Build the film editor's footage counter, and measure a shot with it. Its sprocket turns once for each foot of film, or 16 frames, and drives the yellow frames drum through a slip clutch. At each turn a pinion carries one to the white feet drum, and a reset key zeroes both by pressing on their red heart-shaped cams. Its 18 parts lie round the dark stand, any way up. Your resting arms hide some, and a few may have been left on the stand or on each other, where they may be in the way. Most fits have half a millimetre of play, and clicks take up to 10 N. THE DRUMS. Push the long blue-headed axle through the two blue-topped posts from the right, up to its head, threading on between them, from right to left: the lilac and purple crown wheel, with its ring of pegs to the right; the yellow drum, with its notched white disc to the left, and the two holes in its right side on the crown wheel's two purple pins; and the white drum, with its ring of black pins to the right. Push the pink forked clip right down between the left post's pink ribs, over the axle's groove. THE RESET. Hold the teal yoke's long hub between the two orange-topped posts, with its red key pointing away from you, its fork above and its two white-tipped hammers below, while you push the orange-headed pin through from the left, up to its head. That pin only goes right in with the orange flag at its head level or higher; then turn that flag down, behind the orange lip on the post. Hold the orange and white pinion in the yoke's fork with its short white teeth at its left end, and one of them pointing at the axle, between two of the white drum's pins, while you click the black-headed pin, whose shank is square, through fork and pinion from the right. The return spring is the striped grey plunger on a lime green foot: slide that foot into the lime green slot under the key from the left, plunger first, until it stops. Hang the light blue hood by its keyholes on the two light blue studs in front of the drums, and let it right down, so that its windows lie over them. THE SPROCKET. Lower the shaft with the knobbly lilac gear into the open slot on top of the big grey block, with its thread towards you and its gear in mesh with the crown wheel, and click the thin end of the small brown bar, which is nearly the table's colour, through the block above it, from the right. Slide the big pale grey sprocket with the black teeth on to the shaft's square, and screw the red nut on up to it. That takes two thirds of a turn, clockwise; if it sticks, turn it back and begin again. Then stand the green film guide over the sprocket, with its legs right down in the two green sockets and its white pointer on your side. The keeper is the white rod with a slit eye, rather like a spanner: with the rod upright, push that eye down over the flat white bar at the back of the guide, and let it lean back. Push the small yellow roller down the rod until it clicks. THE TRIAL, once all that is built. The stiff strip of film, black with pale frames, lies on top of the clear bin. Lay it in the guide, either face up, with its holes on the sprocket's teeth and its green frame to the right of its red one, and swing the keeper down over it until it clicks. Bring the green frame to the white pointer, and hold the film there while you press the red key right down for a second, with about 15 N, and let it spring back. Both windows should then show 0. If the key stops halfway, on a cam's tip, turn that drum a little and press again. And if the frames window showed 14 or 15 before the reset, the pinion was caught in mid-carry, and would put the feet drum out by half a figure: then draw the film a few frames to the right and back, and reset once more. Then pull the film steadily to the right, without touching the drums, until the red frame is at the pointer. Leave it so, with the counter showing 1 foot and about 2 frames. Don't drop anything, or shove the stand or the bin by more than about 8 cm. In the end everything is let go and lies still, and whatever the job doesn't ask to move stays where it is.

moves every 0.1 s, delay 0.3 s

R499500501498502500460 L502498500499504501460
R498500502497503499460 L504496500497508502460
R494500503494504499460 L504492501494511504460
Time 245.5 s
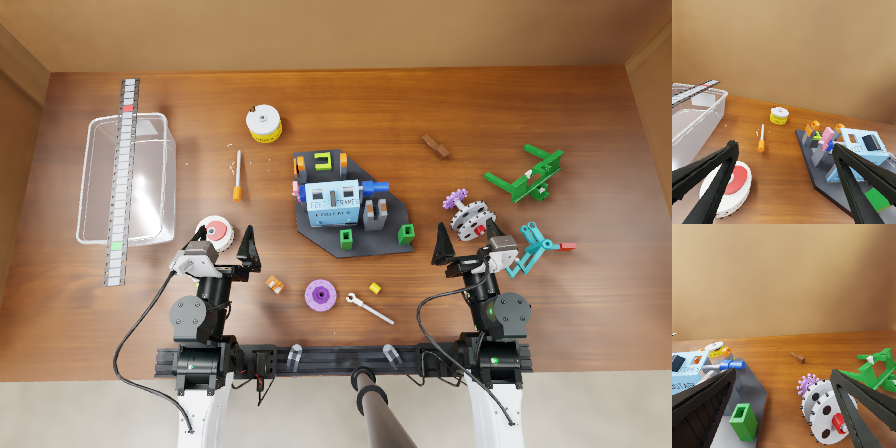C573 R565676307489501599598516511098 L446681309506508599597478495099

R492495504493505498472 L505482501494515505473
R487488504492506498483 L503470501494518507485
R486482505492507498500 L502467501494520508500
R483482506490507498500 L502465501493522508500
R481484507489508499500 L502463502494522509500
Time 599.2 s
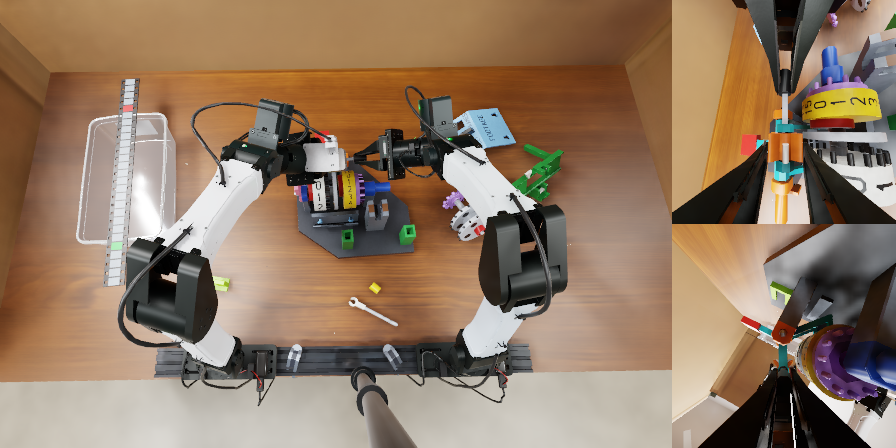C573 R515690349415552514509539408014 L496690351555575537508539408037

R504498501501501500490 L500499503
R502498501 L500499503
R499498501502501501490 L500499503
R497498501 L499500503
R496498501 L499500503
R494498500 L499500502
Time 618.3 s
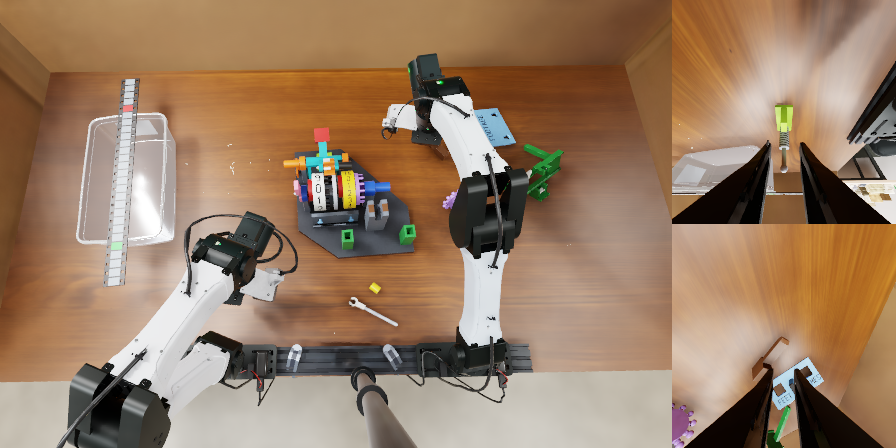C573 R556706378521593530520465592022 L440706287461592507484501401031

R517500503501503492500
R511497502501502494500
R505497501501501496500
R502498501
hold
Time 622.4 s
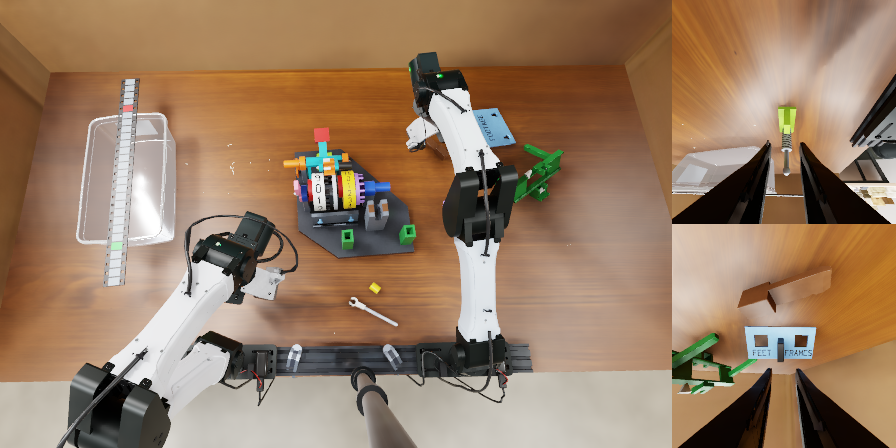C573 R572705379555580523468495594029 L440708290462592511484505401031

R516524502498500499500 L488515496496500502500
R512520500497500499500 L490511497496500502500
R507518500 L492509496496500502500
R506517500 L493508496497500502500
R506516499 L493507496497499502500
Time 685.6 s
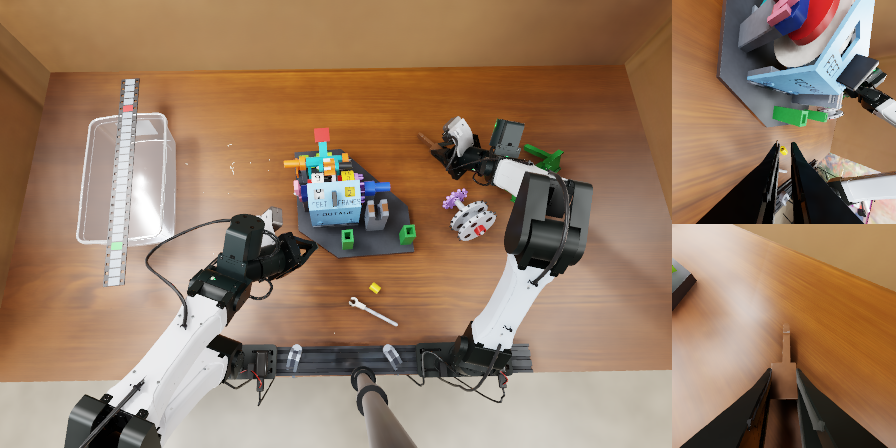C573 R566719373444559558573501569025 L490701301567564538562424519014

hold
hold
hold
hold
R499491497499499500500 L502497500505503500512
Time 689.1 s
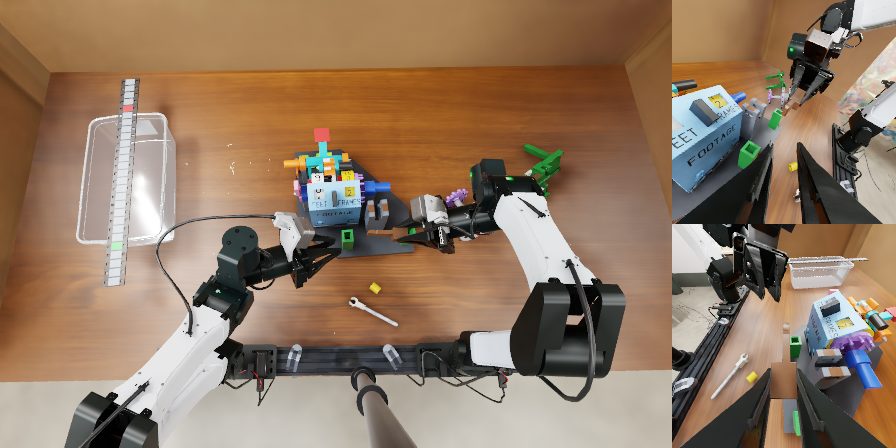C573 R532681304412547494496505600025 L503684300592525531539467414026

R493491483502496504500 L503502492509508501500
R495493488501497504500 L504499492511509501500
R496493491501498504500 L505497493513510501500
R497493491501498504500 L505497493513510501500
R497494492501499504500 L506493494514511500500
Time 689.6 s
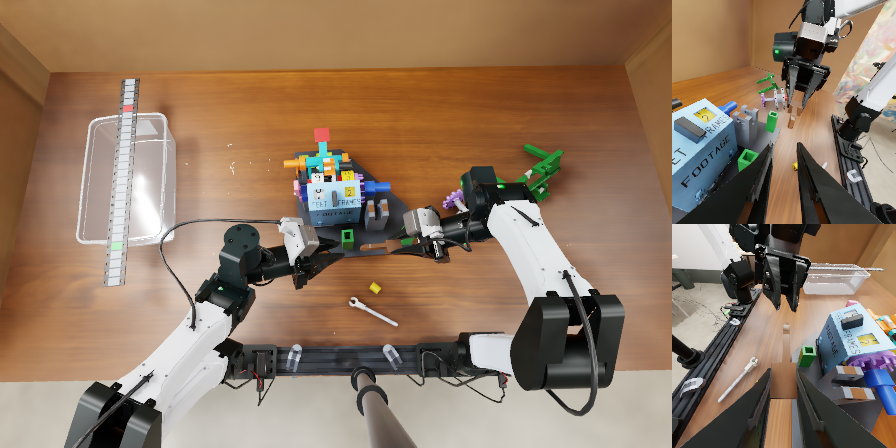C573 R530680299412546490490503599025 L505683299594523526531479407026

R497494493501499503500 L507490494515511500500
R497495494501499503500 L507489496514510499500
R498496496 L506490496512509499500
R499498497 L504493497508507499500
L503494497505505499500
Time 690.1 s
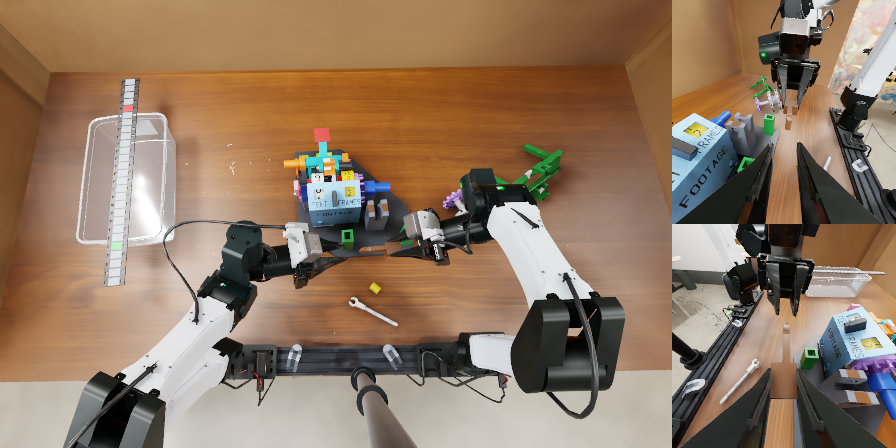C573 R529680298411544489489502599025 L506683298596521519521492403026

L503494497503503499500
L502494498503503499500
L502494498503502499500
L501495499
L501497499
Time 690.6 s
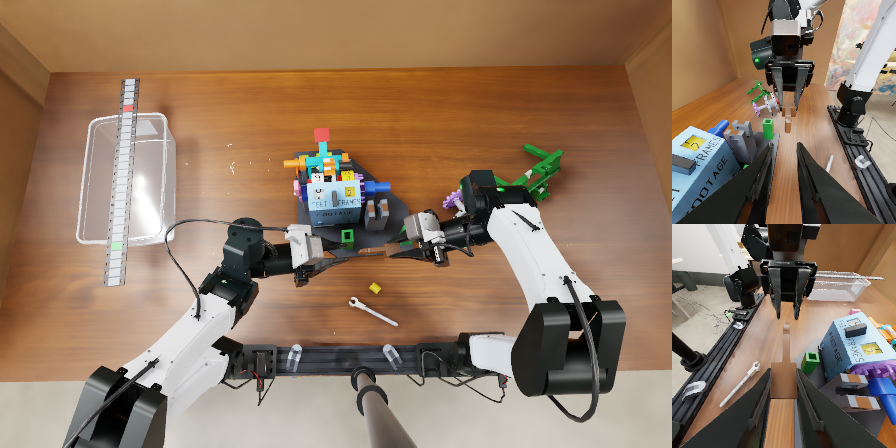C573 R529679297410542489488501599025 L507682297597520516517499401026

L501498499
hold
hold
hold
L508500503500498500500
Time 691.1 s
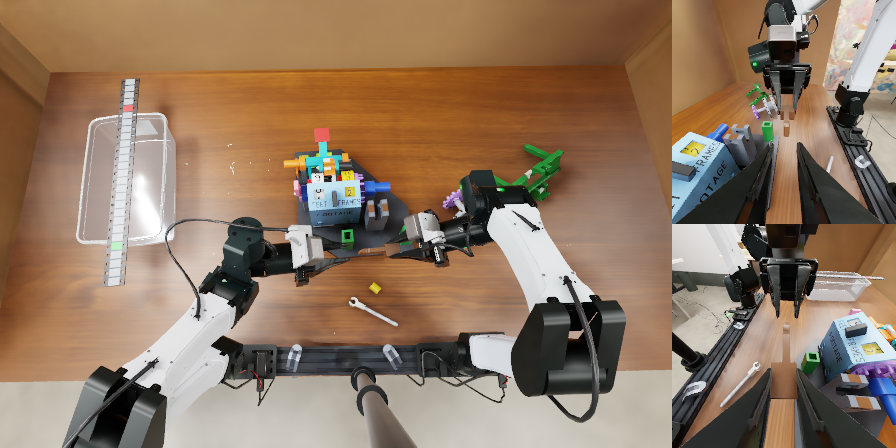C573 R529679297410542489488502599025 L508681297597519515515501401026

L517500506501497499500
L514504507498496500500
L512509509495494501500
L512509509495494501500
L513510508495495502500
L509509509495495502500
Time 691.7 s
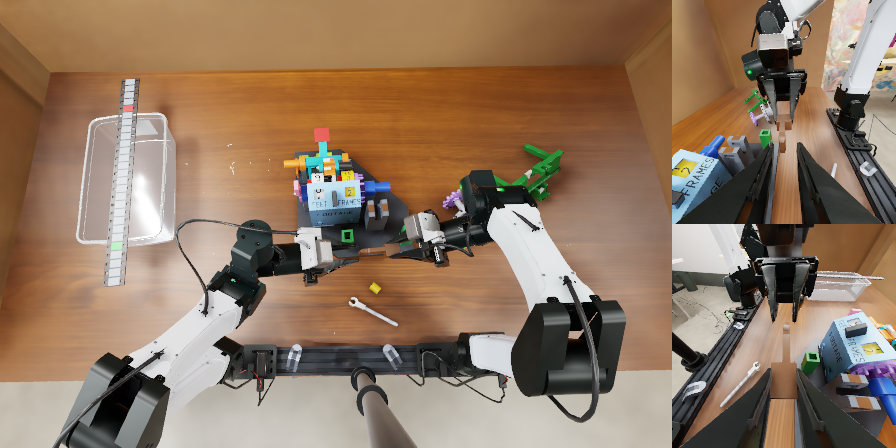C573 R529679297410542489488502599025 L513679296598516514513506401026

L507507509496496501500
L507507507496496501500
L507508505495497502500
L507508505496497502500
L508507506496497502500
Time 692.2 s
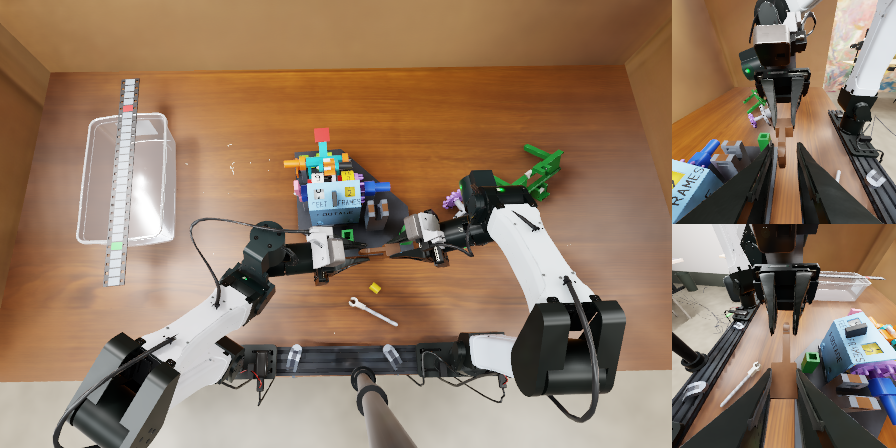C573 R529679297410542489488502599025 L517680297598516514513504401026

L506508506496497502500
L503506506497497501500
L501505506497497501500
L500505505497497501500
L500505504497497501500
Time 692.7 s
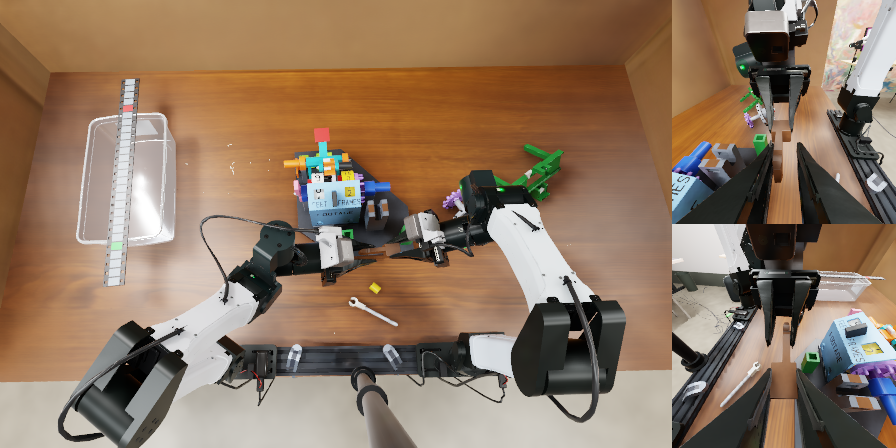C573 R529679297410542489488502599025 L521682297598518512512503401026

L500506504497497501500
L500505504497497501500
L499504502498498501500
L499502501
hold
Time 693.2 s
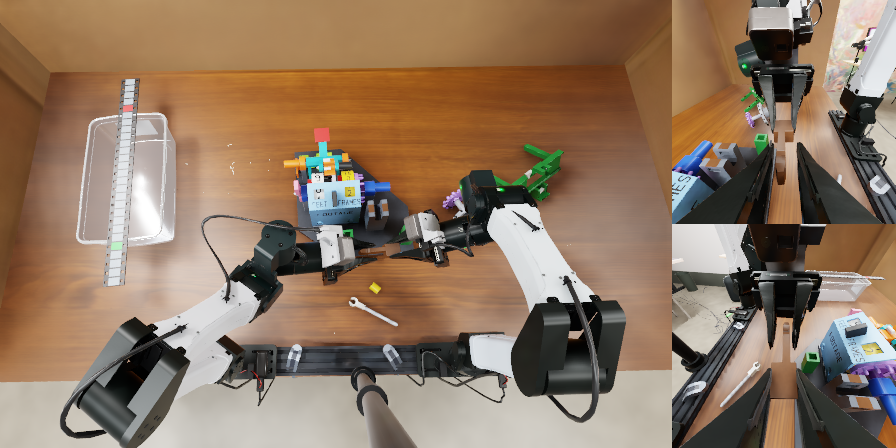C573 R529679297410542489488502599025 L521682297597518514514502401026

hold
hold
hold
L500501499499500500474
L500501499499500500474
L500501499500500500493
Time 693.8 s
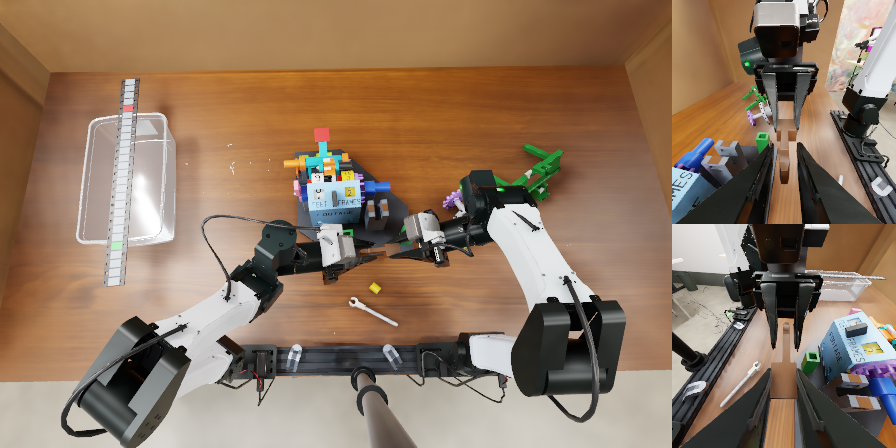C573 R529679297410543489488502599025 L521683298597518515515501401026

L500501499500500500492
L500501499500500500492
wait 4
R500500501500500500520
R500500501500500500520
R500500501500500500510
L499502500
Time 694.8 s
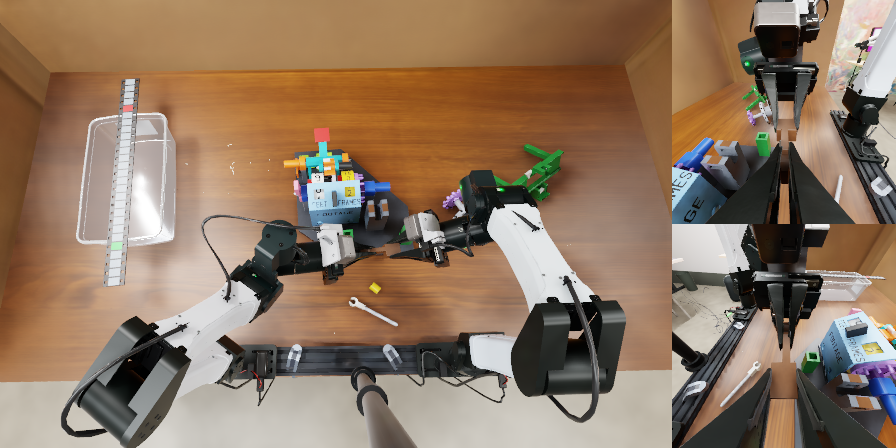C573 R529679297410543489488502599029 L521683298597519515515501401008

L499502500
L499502500
L499502500
L499502500
L499502500477497497492
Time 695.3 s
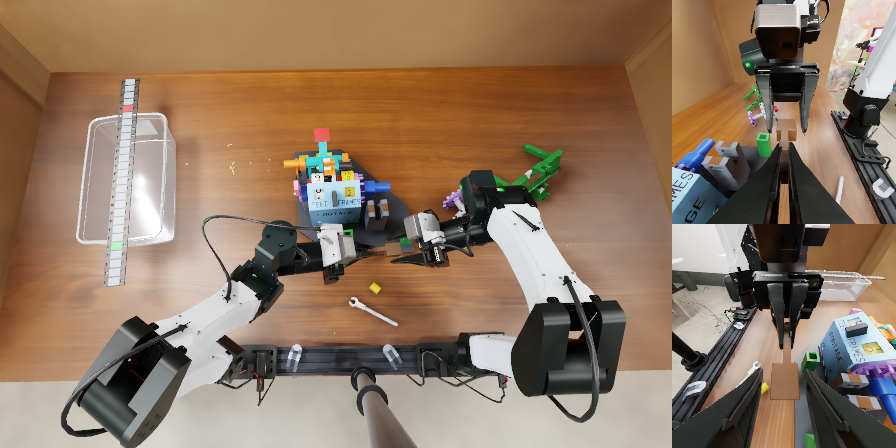C573 R529679297410543489488502599044 L521683298597518516516501401008

L499501500456493494492
L499500500438490491492
L499500500429489489492
R500500502500500498500 L499500500424488489492
R501501503 L499500500422487488492
R501501503 L499499500422487488492
R501500504 L499499500421487488492
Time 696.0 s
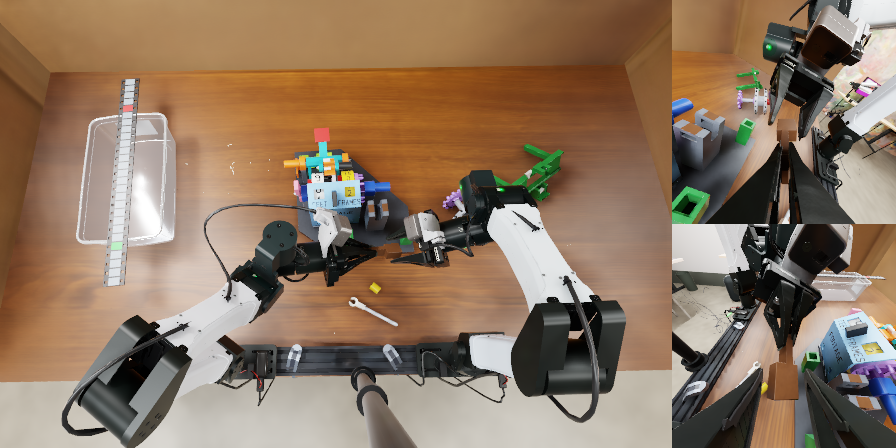C573 R529679297410543489488502599044 L521684297597519514523447419008

R501500504 L500498501444491491492
R501499504 L500498501466494494492
R501499504 L500498501483497497492
R501499504 L499499500492499499492
R501500503 L499499500496499499492
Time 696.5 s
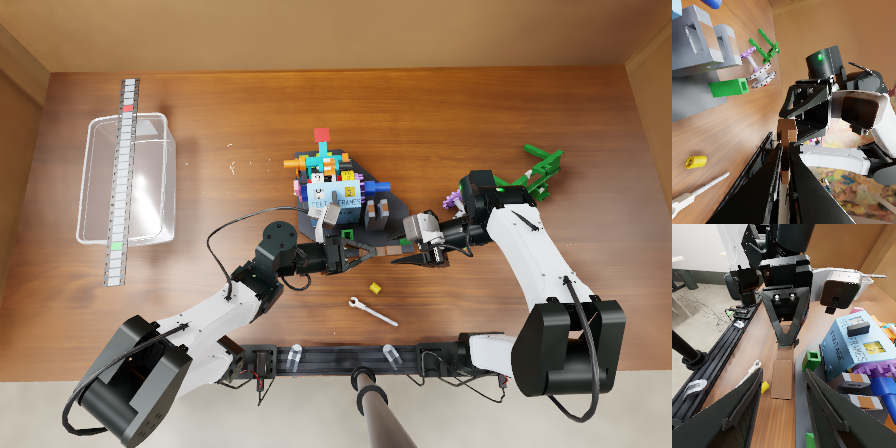C573 R529679297411544488488502599044 L521684294597519513520402492008

hold
hold
hold
L500498501
R500501499499503499495 L500498501
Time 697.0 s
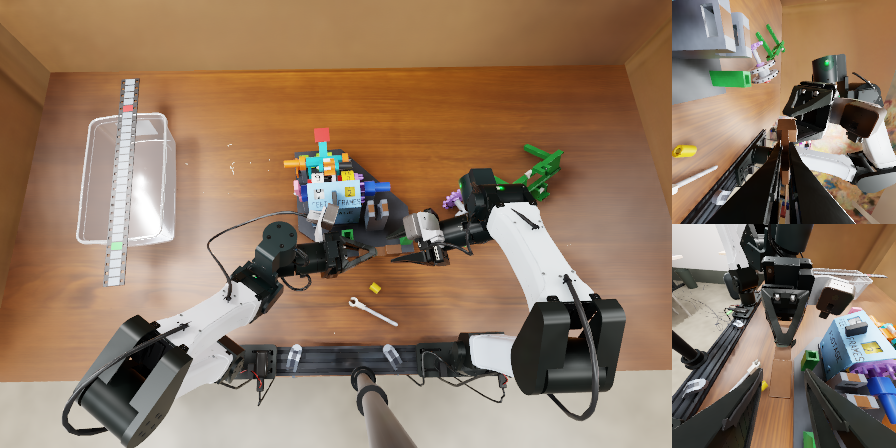C573 R529679298411544488488501599044 L521684294597519513518402503008

R501502498498506500495
R501502497498505500494
R501502493498503500494
R501502494499502500494
R501502495500502501494
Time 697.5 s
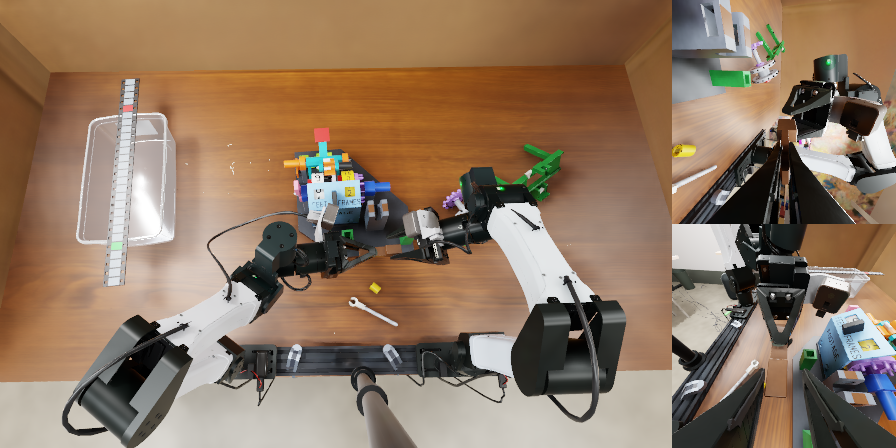C573 R529679298411545490491503600038 L521684294597518513518402504008

R501502495501501501494
R501502495501501501494
R500500497501501501494
R500499499501501501494
R500499499500500501494
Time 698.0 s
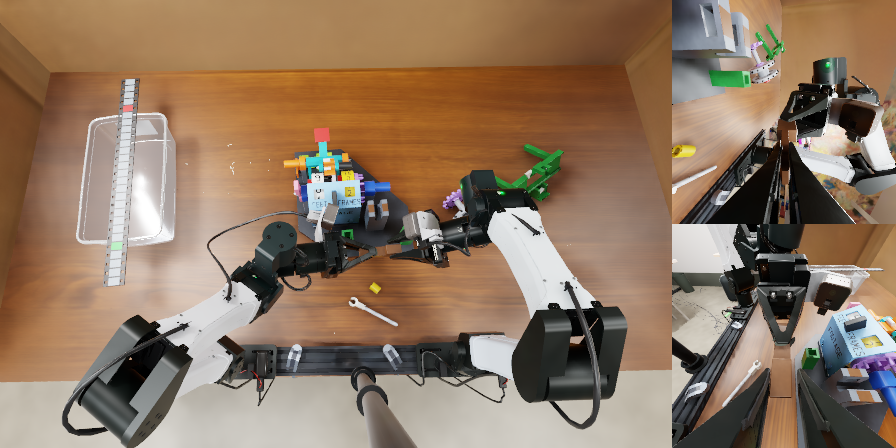C573 R529680297411545491492505600027 L521684294597518513518402504008

R500500500499500501494
R500500500500500501494
R499500500500500500494
R499500500500500500495
R500500499499500500483 L500499500500500500515
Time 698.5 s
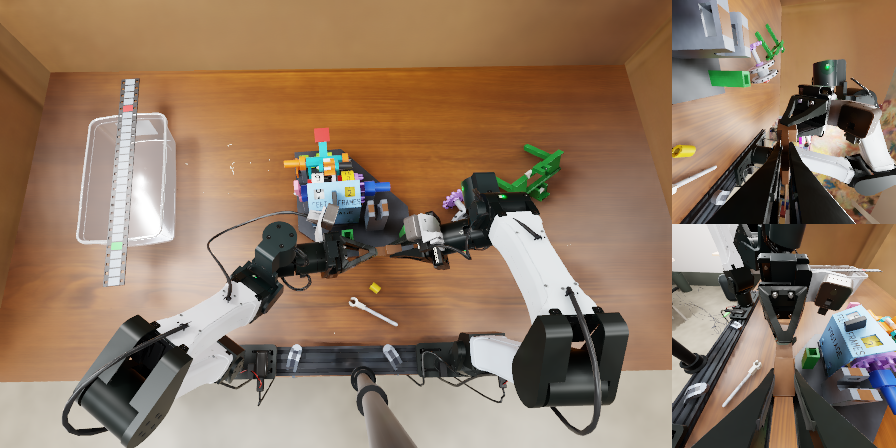C573 R529680297411545492493504600018 L521684294598518513518402503008

R499500499499500500483 L500499500500500500515
R499500500500500500484 L500499500500500500511
hold
hold
hold
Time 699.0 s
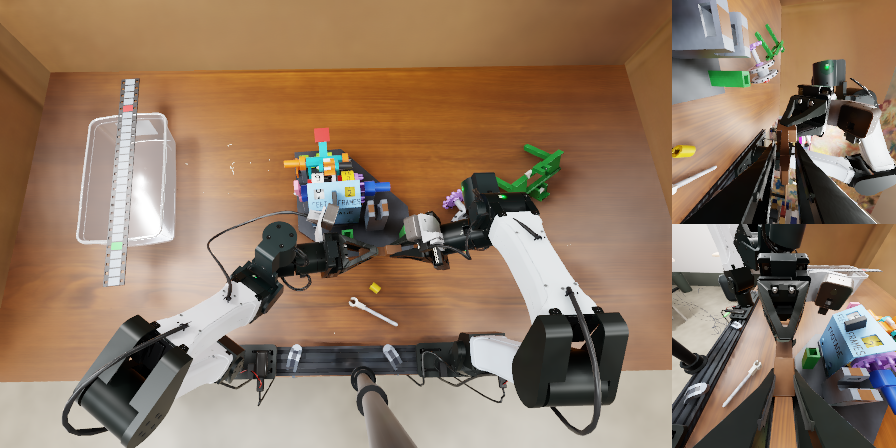C573 R529680297411545492493504600017 L521684294598518513518402503022

R508500498501499500490
R516501497501497500490
R524503503503498500490
R528505513507498499490
R531503526512501497490 L504502502503502503500
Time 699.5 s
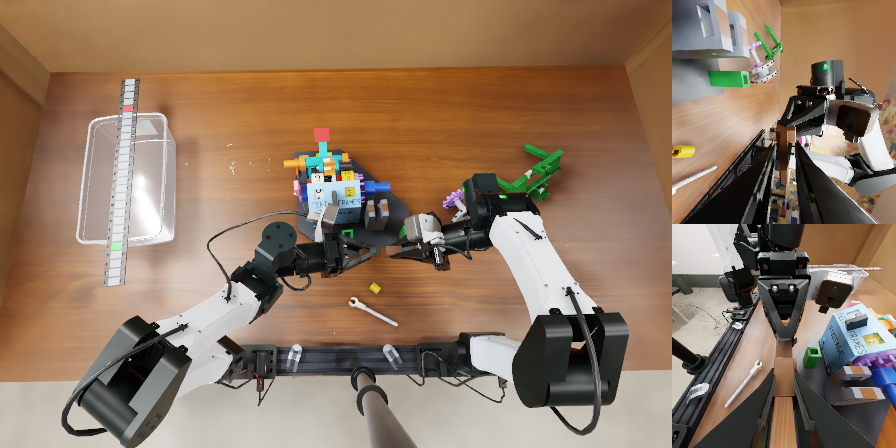C573 R530680296411544491494507600017 L521684294598518513518402503022

R531502534513503496490 L508503503507503506500
R526502531511504496490 L510500505509504505500
R525501531509505495490 L516496507513505505500
R527500534508507494490 L519500507513506507500
R530498539509509494490 L521500508514507508500
